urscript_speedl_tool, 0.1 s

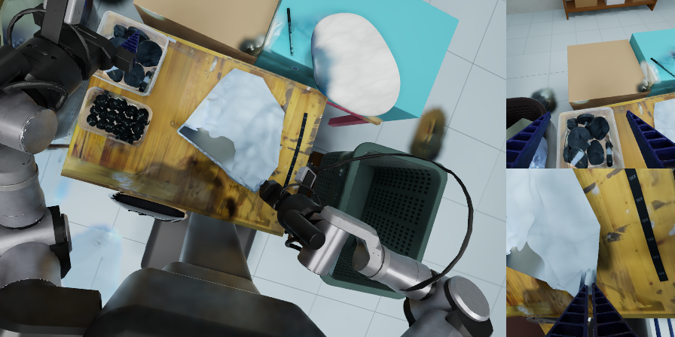R 147 788 -127, -23 93 28, 71 35 -61, 7. L -183 615 230, 37 58 73, 89 2 -46, 103. Camera 871, 15 98 -9, 99 -15 0

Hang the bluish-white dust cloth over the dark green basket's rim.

speedl(in_tool([-0.009, 0.042, 0.069, -0.01, 0.00, -0.02]), a=5) # right
rq_move(255) # right
speedl(in_tool([0.000, 0.000, 0.000, 0.00, 0.00, 0.00]), a=5) # left
rq_move(0) # left
